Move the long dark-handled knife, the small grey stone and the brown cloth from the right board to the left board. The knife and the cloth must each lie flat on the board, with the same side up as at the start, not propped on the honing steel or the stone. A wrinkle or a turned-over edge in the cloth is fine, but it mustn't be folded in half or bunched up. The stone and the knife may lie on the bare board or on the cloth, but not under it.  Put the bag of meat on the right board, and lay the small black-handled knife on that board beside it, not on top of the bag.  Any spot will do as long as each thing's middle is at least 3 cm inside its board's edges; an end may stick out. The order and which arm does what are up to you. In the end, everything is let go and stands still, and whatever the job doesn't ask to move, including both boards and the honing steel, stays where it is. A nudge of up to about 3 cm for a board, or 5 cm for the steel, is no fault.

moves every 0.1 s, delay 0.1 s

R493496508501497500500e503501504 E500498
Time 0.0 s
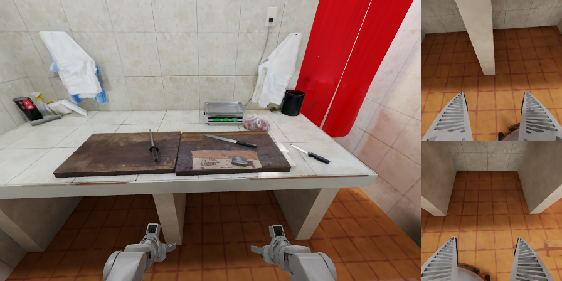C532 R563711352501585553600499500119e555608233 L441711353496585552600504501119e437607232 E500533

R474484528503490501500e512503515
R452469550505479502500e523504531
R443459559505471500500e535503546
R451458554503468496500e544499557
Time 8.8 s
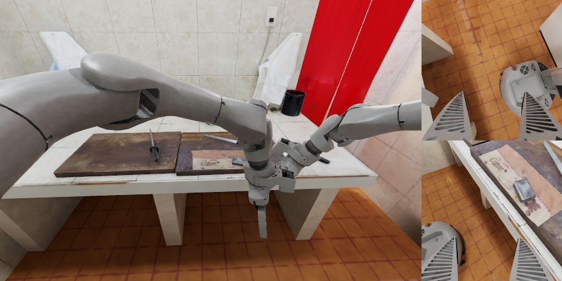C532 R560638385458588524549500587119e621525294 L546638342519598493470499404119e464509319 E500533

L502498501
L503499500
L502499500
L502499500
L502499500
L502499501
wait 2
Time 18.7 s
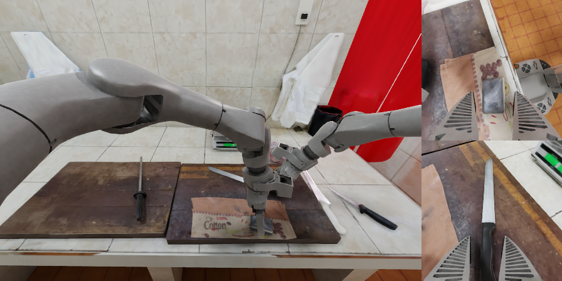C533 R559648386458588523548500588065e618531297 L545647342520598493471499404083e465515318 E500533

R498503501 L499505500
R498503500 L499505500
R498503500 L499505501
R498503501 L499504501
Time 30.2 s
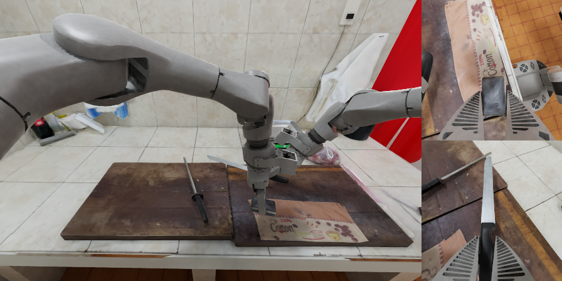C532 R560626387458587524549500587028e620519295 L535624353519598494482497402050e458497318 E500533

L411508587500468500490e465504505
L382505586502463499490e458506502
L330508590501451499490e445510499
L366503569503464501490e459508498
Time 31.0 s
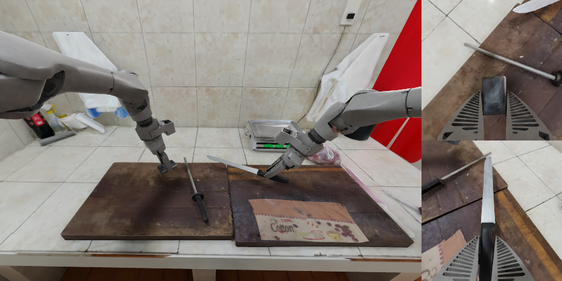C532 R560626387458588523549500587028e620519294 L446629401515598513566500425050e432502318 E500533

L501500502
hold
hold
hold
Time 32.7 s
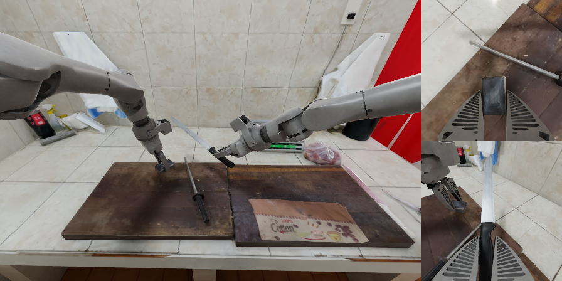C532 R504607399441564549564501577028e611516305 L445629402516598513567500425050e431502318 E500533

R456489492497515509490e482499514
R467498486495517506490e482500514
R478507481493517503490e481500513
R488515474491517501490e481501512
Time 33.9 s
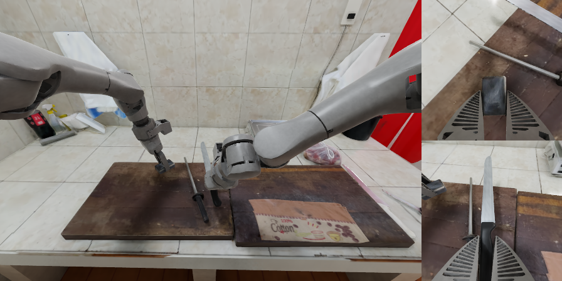C532 R504626365490585552599504513028e592516317 L445629402516598513567500425050e431502318 E500533

R513508475495505495490e494501502
R507504485497503497490e496501501
R500501494e498501501
R498499499
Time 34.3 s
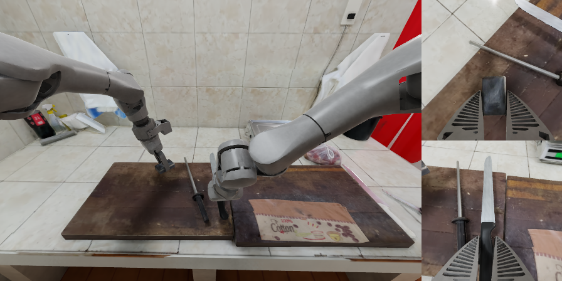C532 R508628358497588548600499509028e590516318 L445629402516598513567500425050e431502318 E500533

R497499500
R498499500
R498499500
R498499500
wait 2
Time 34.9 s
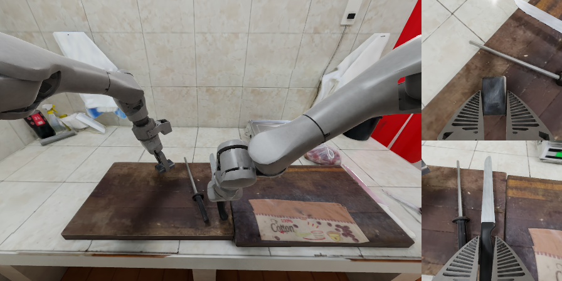C532 R508628358496588548600499509028e589517318 L445629402516598513567500425050e431503318 E500533

R499505500 L500505499
R499511500 L500511499
R500515500e489492503 L500515499
R502517500e486487503 L500514500
R500510503 L501513500
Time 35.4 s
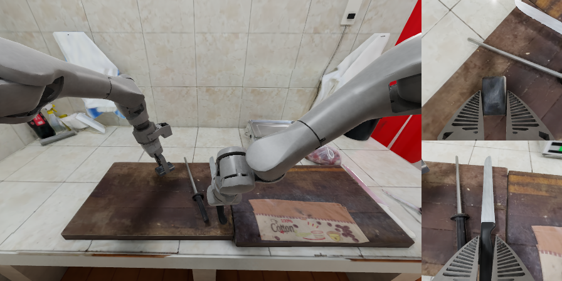C532 R507633357496588547600500508028e587517319 L445633402515598513566500425050e431505319 E500533

R500509503 L502511501
R502510501e488490502 L503509500
R502510500e486487502 L502508500
R500505503 L502508500
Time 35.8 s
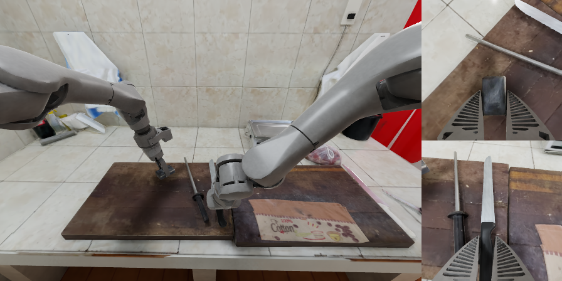C532 R507638357496588547600500509028e583515320 L444638402515598513566500425050e431508319 E500533

R501506503 L502507501
R503508501 L502506501
R502508500e493496501 L502505501
R502507500e492494501 L502505501
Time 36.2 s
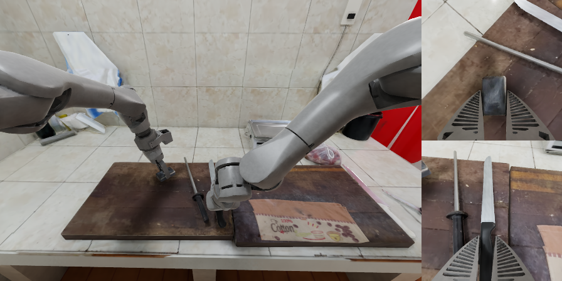C532 R507640358496588547600500508028e580514321 L444640402515598513566500425050e431509320 E500533

R502504502 L502504501
R502504503 L502504501
R503505502 L502503501
R503506500 L502503501
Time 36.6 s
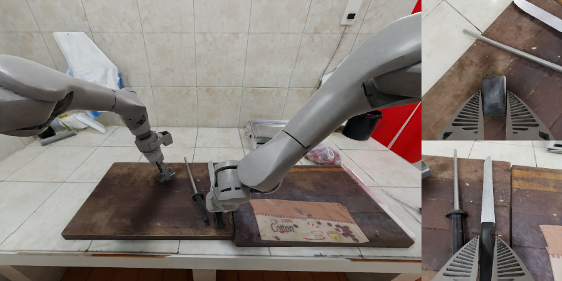C532 R506642358496588548600500509028e578513321 L444643402515598513566500425050e432511320 E500533

R503505500 L502502501
R503504500 L502502501
R502504500 L502502501
R502504501 L502502501
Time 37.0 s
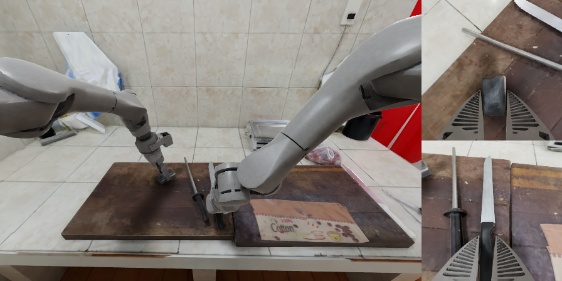C532 R507643358496588548600500508028e578514321 L444644402515598513566500425050e432512320 E500533

R502504501 L502501501
R502504501 L502501501
R502505500 L502502501
R503505500 L502502501
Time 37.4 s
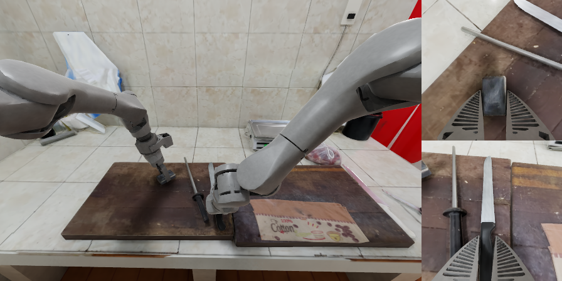C532 R506644358496588548600500508028e577515321 L444645401515598513566500425050e432512321 E500533

R503504501 L502502501
R502504501 L502501502
R502504501 L502501501
R502503500 L503501501
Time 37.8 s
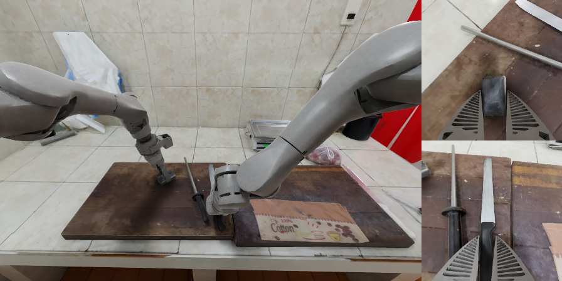C532 R506645358496588548600500508028e577516321 L444646402515598513567500425050e432513321 E500533

R502502501 L503500501
R502502501 L502499501
R502502501 L502499501
R502501500 L502499501
R502501500
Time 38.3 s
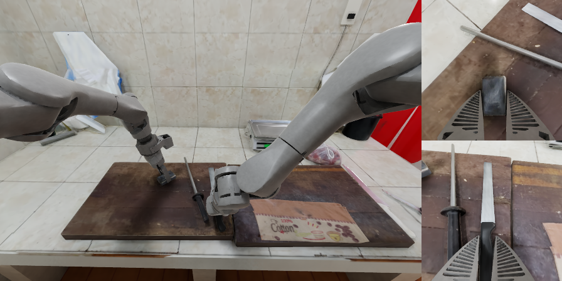C532 R507645358496588548600500509028e577516322 L445646402516598513566500425050e432513321 E500533

hold
hold
hold
R500500500501499500526 L500500500500500500526
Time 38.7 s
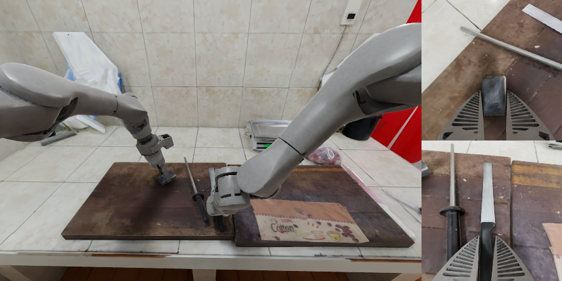C532 R507646358496588548600500509028e577516322 L445646402516598513567500425050e432513321 E500533

R500500500501499500526 L500499500500500500526
R500499499500500501524 L500499499500500500525
R500499499500500500505 L500500499500500500505
hold
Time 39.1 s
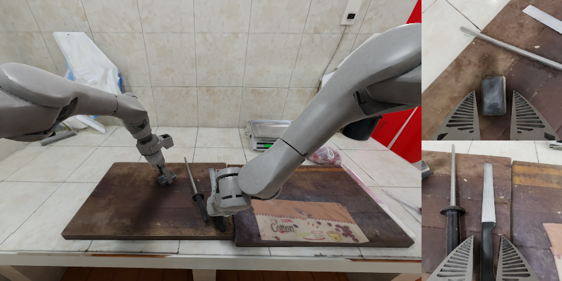C532 R507646358496588548600500509052e577516322 L445646402516598513566500425074e432513321 E500533

hold
hold
R500493501 L500495500
R500487501 L500490500
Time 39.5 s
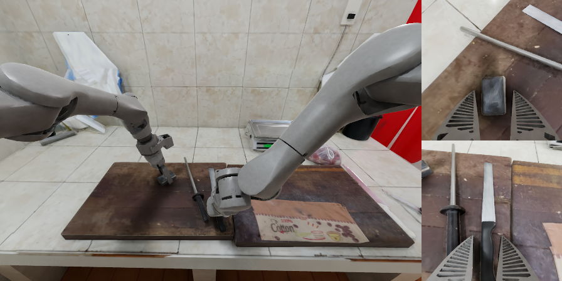C532 R507645358496587548600499509052e577515321 L445646402516598514566500425074e432513321 E500533

R499484500 L500487499
R498484499 L499487499
R498484498 L499488498
R498483498 L499488498
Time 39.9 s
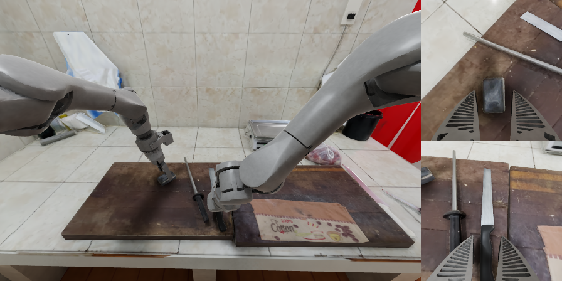C532 R508640358496587549600499509052e578512321 L445641402516598514566500425074e431510320 E500533

R499486499 L498490498
R499486499 L498490498
R498485498 L498490498
R498484499 L498488498
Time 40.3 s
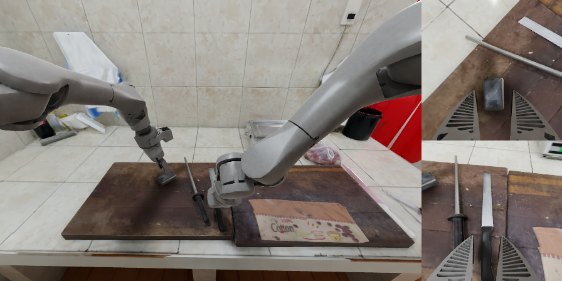C532 R508634358496587548600499509052e580508319 L446636403516598514566500425074e431507319 E500533

R498484499 L498488498
R498483498 L498488498
R498483498 L497488498
R499486499 L497491498
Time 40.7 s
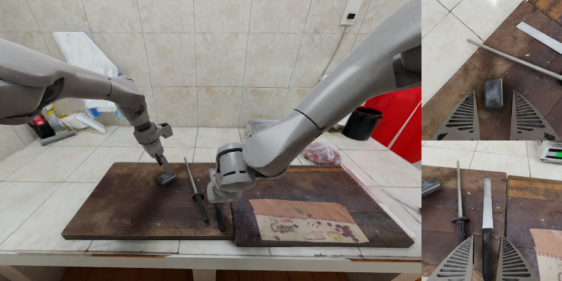C532 R507628358496587548600500509052e581504318 L446632402516598514567500425074e431504318 E500533

R499492499 L497495498
R498497498 L497499498
R498499498 L497501497
R498499498 L497501498
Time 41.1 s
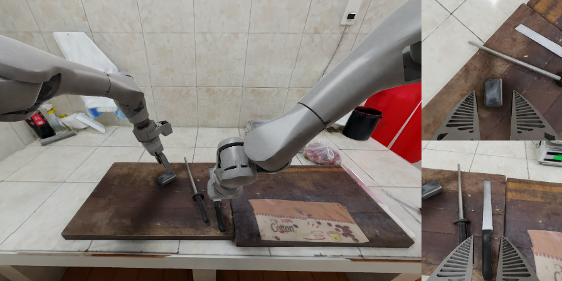C532 R508626359496587549600499509052e582503318 L446630402516598514566499425074e430503318 E500533

R498499498 L497501498
R498499498 L496501498
R498500498 L498500499
R499500499
hold
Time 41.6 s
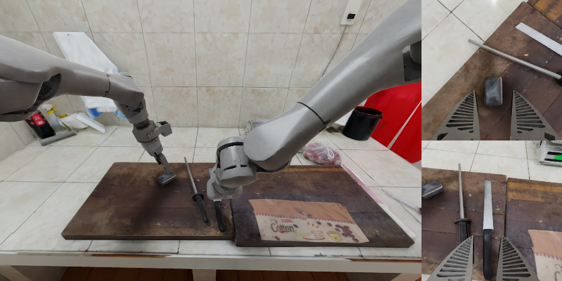C532 R507626358496587548600500509052e582503317 L445631402516598513567499425074e430503318 E500533

hold
hold
R506500500499496500494 L504499497500503501472
R512500500498492500494 L509498495499506501472
R517500503498491500500 L514498494499508500487
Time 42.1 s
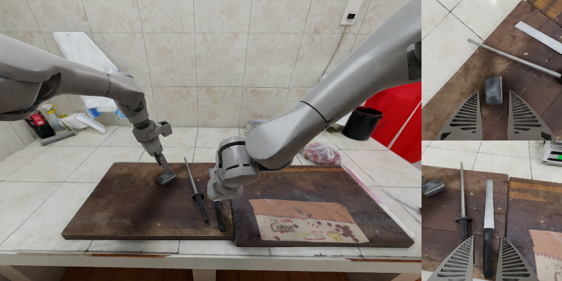C532 R508626358494588547599500513048e584502317 L445630401515598513565500424051e431503318 E500533

R516499503499491500500 L514497496500507500500
R517499503499491499500 L513497495500507500500
R517499503499491499500 L514497494500508500500
R517499504499491499500 L514497494500508500500
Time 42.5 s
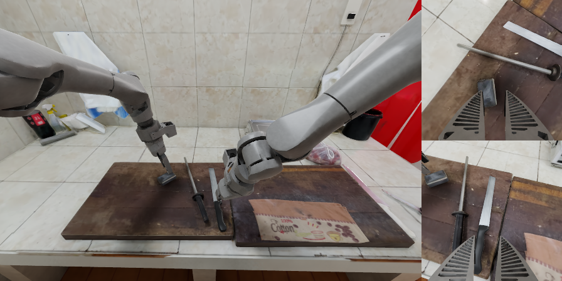C532 R514627358487589543596500528046e593497311 L450630399516598510556499417045e432501318 E500533

R516499504499491500500 L514497494500508500500
R516499505499491500500 L514498495500508501500
R518499504499491499500 L514498494500508501500
R518499504499491499500 L514497494500508500500
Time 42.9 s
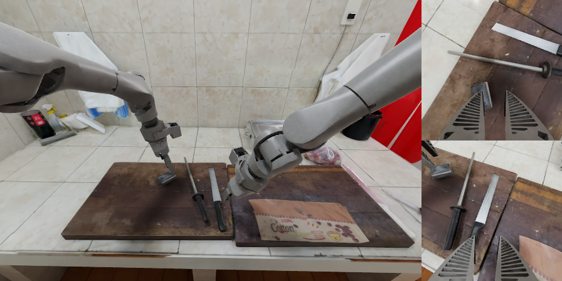C532 R520627358482590539591501541046e599494307 L455629396515599508547500412045e433500318 E500533

R517499504499491499500 L513497494499507500500
R517499504499491499500 L514497495500507500500
R518500503499491498500 L514498495500508501500
R519500503499491498500 L514498494500508501500
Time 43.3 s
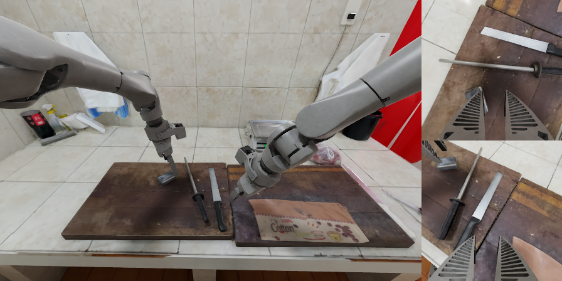C532 R525627358478591535586501552046e602492304 L459628394515599506540499408045e435498318 E500533

R518500503499491499500 L514498494500508500500
R518500503499491499500 L514498494500508500500
R518500503499491498500 L513498494500508500500
R519500503499491498500e511505493 L514498493500508501500
